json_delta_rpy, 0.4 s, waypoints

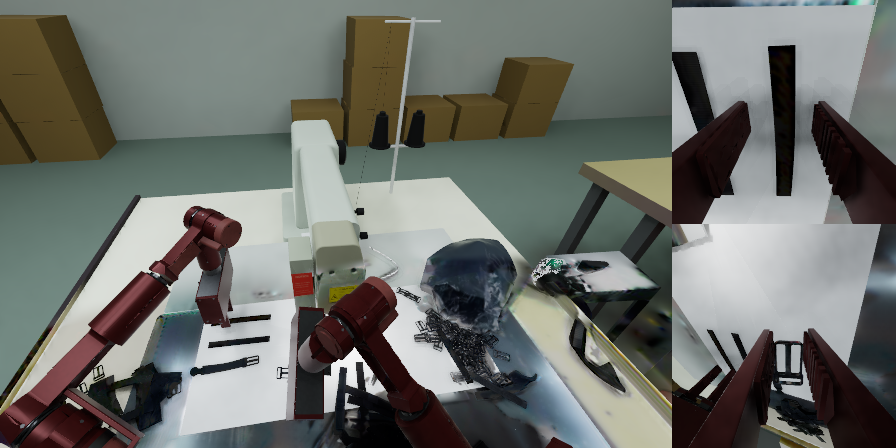R 470 72 85, 35 26 -90, -93 -1 -36, 18. L 651 262 28, 1 0 -100, 99 13 1, 40. Base. Camera 138 0 689, 81 -1 -59, -1 -100 1

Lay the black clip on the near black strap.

{"right": {"position": {"x": -0.9, "y": 0.3, "z": -0.6}, "rotation": {"roll": 0.1, "pitch": 0.0, "yaw": -0.1}, "grip": 0.05}, "left": {"position": {"x": -40.7, "y": -24.2, "z": 48.9}, "rotation": {"roll": -3.1, "pitch": -4.1, "yaw": -1.6}}, "base": {"forward": 0.1, "left": 0.0, "turn_left": 0.0}}
